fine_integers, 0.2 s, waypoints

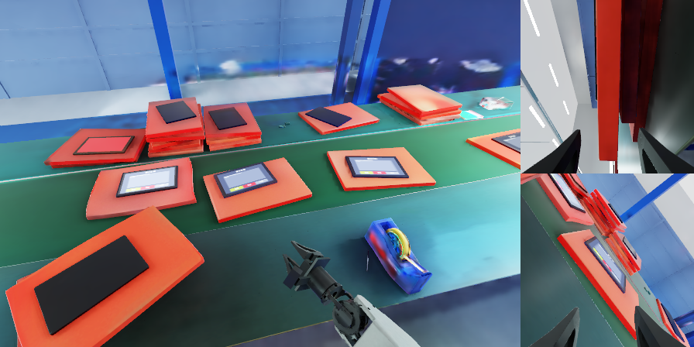R 582 -22 145, 82 57 -2, 37 -50 79, 44. L 315 455 66, 82 57 0, -1 1 -100, 45. Base. Camera 154 57 750, 79 1 -62, 0 -100 -1
58168,-2199,14480,15360,14471,20359,4426,31547,45494,6597,-14360,7597,-7392,4516,0,0,0

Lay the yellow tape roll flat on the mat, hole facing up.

58498,-7497,15072,17558,12966,20347,4610,31529,45493,6594,-14351,7592,-7388,4562,2,1,-5
